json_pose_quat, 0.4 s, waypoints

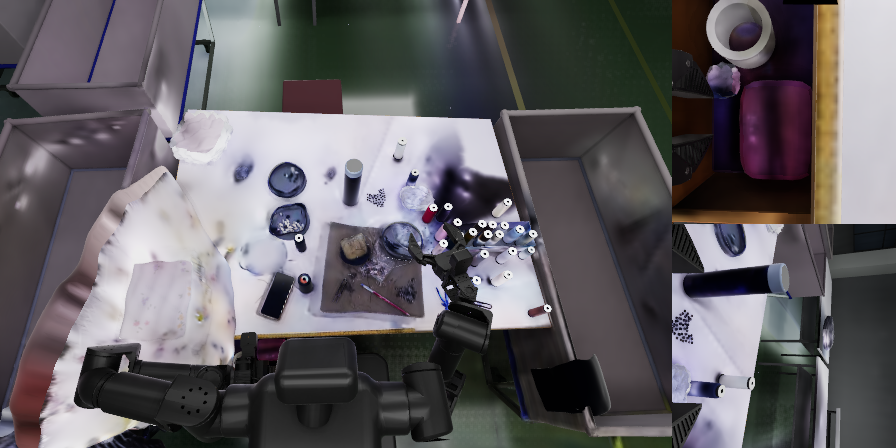R 478 -336 487, 93 27 -26, 28 -96 0, 108. L 87 199 159, 1 -3 -100, 1 -100 3, 34. Camera 64 -36 1487, 39 -2 -92, -4 -100 1
{"right": {"position": [0.478, -0.336, 0.487], "rotation": [0.087, -0.787, -0.112, -0.601], "gripper": 0.108}, "left": {"position": [0.087, 0.199, 0.159], "rotation": [0.013, 1.000, 0.005, 0.002], "gripper": 0.034}}

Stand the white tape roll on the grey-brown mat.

{"left": {"position": [0.103, 0.238, 0.166], "rotation": [-0.046, 0.999, 0.000, -0.001], "gripper": 0.033}}
